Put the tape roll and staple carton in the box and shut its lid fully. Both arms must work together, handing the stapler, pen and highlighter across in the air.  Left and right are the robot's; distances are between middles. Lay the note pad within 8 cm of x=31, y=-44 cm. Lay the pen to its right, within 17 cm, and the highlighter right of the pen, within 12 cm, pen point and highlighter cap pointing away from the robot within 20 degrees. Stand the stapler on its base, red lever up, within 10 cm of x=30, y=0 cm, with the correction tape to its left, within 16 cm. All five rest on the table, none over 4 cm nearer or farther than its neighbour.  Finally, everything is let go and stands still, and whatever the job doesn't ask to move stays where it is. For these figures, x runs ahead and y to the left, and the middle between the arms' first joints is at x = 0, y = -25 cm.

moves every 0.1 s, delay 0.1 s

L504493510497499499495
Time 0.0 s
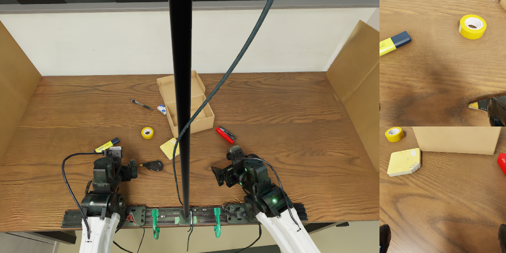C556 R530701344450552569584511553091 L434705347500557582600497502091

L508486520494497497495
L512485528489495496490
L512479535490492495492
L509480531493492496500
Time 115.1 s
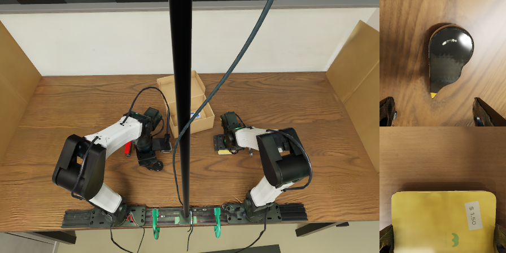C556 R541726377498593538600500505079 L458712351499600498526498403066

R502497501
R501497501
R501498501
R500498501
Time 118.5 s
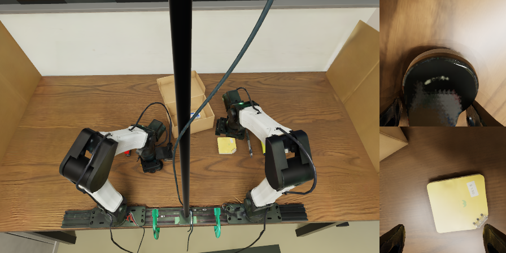C556 R538705378493597521598511482064 L460726349500600500528500404052

R482478511485521515490 L498504495498501501490
R481479512484521514490 L498504494498501501490
R480480513484520514490 L498504494498501501490
R479481515484520514490 L497504494498501501495
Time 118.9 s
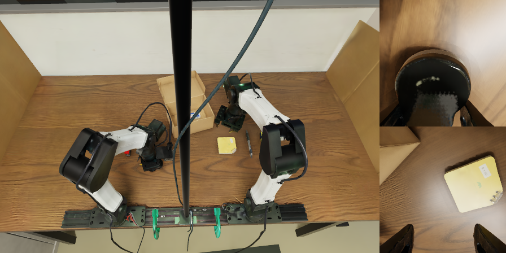C556 R533696381483598505589518459047 L460726350500600501528501404045

R478482514484520514490 L497504494498501501495
R477484515484521514493 L498504494498501501495
R476486515483521514500 L497504494497501501505
R476489515483520514500 L498490500500500500500
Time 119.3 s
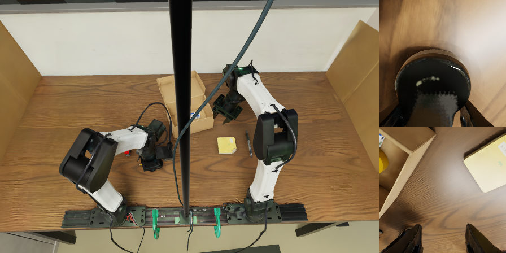C556 R528690385473596496579520442037 L460726350500600501528501404045

R476492515484519513500 L499477506502499499500
R480495512487515511500 L500472511504498498500
R479497513486516511500 L500460520507493496500
R477499515484517512500 L496453520507488496500
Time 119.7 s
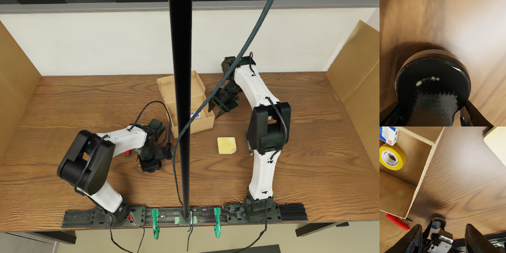C556 R522686389461591489566519427036 L459723348498600498528498404045

R482502512486513509500 L496462517506489497500
R482506511486513509500 L490465519506485497500
R481506512485514510500 L480465519504481497500
R484506510487512509500 L482468519505483497500
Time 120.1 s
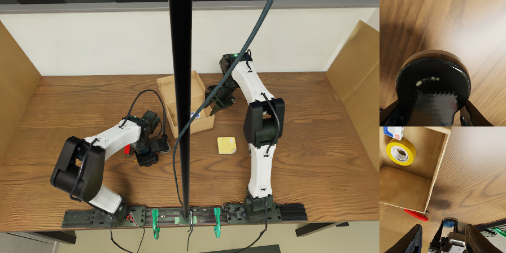C556 R517686393452586484554515417036 L455714350499600498540499409045

R485510510487512509500 L480468522507482497500
R485511511488512509500 L475469521506480498500
R487510511490510507500 L477472519505483499500
R490517506488510506500 L474476521505482499500
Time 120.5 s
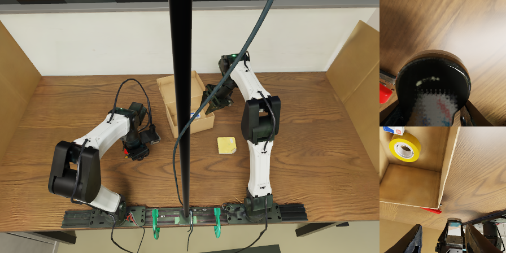C556 R512688395443580481543509410036 L446706354500600499560499420045

R493523502486510504500 L468480521503480500500
R495522499487508503500 L473484518502484500500
R497524496487506502500 L472488519502483500500
R498523497490504501500 L467489520502481500500
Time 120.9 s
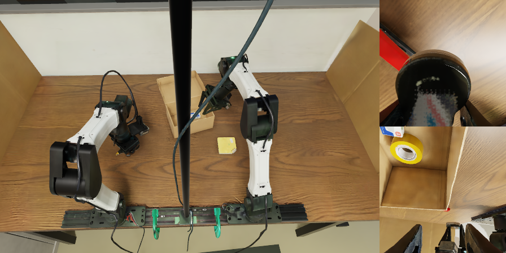C556 R511690397440578481537505407036 L438703357500600499573499431045

R499520498492503501500 L470488518503484500500
R499521497493503501500 L470491520504483500500
R499521497493502501500 L467494522504482500500
R499519495493502501500 L470495520503484500500
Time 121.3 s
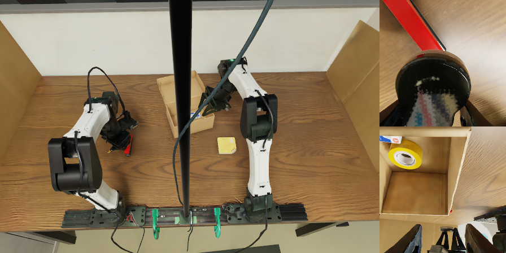C556 R511694397440577480535503406036 L427703362500600499586499448045

R499514496494501501500 L469498521504483500500
R499513496493501501500 L467500522504482501500
R499511497494501501500 L463504523504479501500
R499511498495501501500 L464507521503479501500
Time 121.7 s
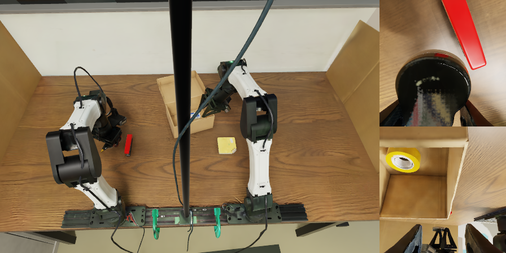C556 R511695397439577480534503406036 L419705365500600499593499463045

R499511498495501501500 L467509519503480501500
R499510498495501501500 L469510518503480501500
R499507498496501500500 L472510517503482501500
R500504498 L474510516503483501500
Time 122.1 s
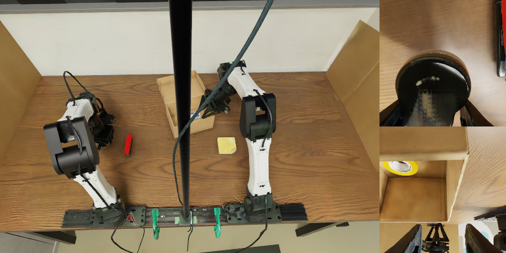C556 R511697397439576478534500406036 L410712369501600499598499482045

L483513510501485501500
L490514505500488500500
L494513501499491500500
L495514499499492500500
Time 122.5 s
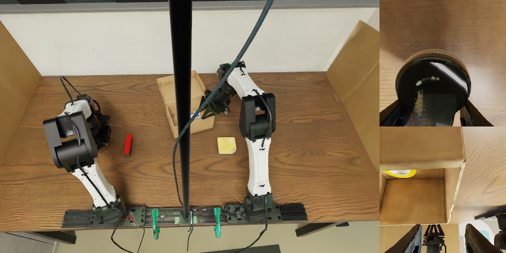C556 R511698396439576477533499406036 L406717372501600499600499495045

L496515497498493500500
L496512497498494500500
L496510497499496500500
L496509497
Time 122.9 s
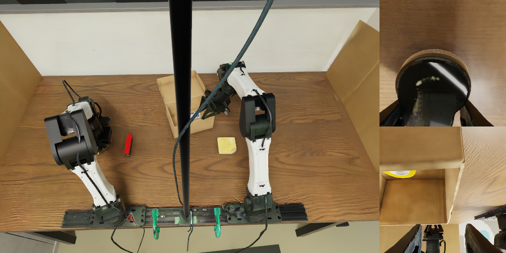C556 R511698396439576477533498406036 L406721372501600499600499501045

L496510496
L496510496
L496510497
L496508497
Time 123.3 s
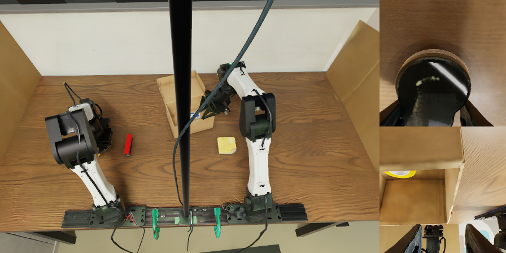C556 R511698396439576477533498406036 L406724372501600499600499501045

L496506497
L496503497
L496502497
L496502497
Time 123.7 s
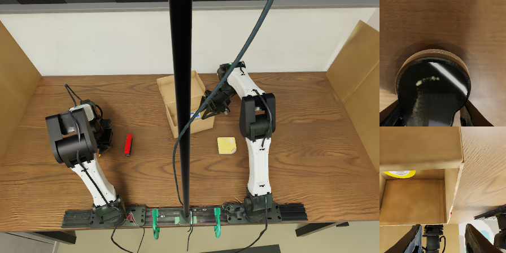C556 R511698396439576477533498406036 L406725372501600499600499501045

L496502497
L497501498
L498501499
hold
hold
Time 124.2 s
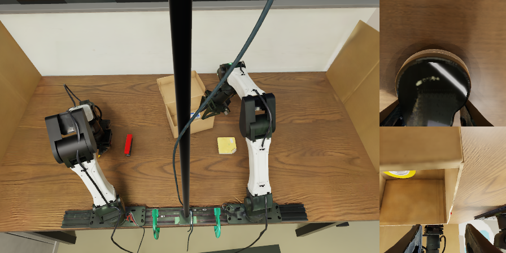C556 R511698396439576477533498406036 L406726371501600498600499502045

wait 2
L499501500
L499503500
L499503500500500500514
L500503499499500500513
L500502499500500500507
hold
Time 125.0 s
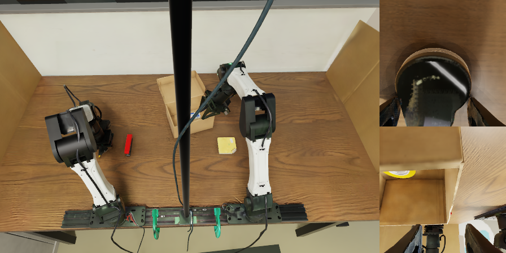C556 R511698396439576477533498406036 L405726371501600498600499503057

L498483505502501501500
L496466511505502502500
L500453517509502497495
L503442526515502494495
L515450534516502487490
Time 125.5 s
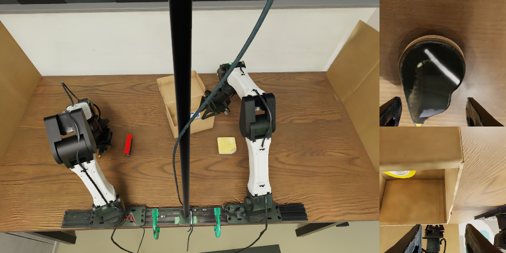C556 R511698396439576477533498406036 L406721371503600497600497504054

L528463538515504483490
L529475533512504483490
L532480534511503481490
L535482537511503479490
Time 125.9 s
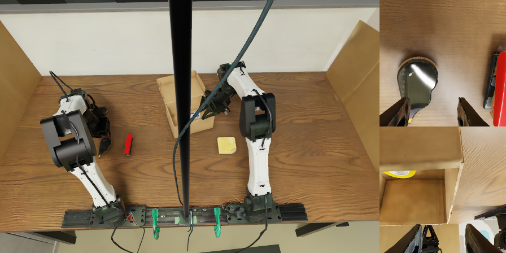C556 R511698396439576477533498406036 L410711379517598509598483503039

L532483534510503482490
L533482536511502481490
L534482540511502480490
L531483537510502482490
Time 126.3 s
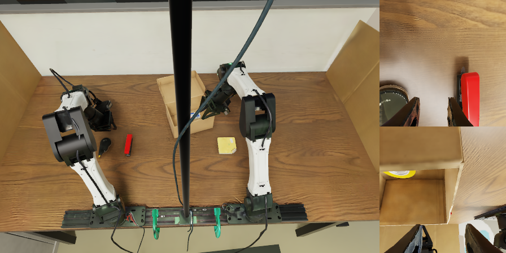C556 R511698396439576477533498406036 L417710387533593516594466501023

L534484539510501480490
L536483541510501479491
L533483537509501480493
L535484537508501479495
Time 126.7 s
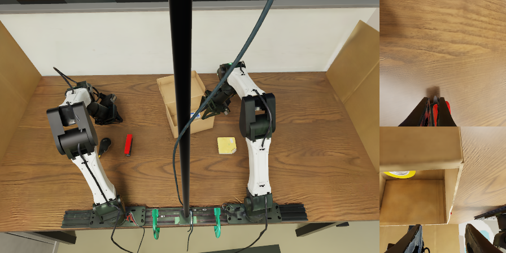C556 R511698396439576477533498406036 L425709397549584522587450498007

L536483539508501478500
L532484535507501481500
L534484534505501479500
L535484537505501478500
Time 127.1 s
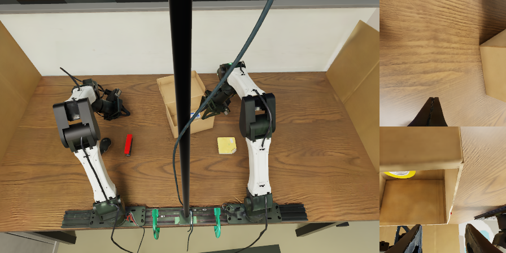C556 R511698396439576477533498406036 L432709407563573526576436497000

L529484531505501482500
L531485528503502481500
L532484532504502480500
L534485537504501478500
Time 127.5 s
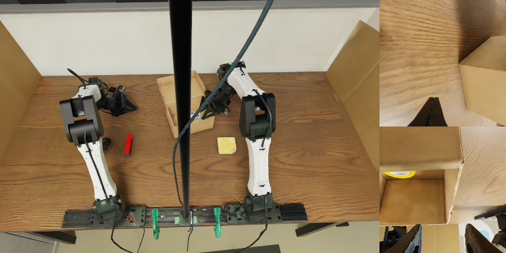C556 R511698396439576477533498406036 L439709418575560529563423496000

L536486534501502477500
L535486530499502477500
L533484529500502478500
L530484525499502480500
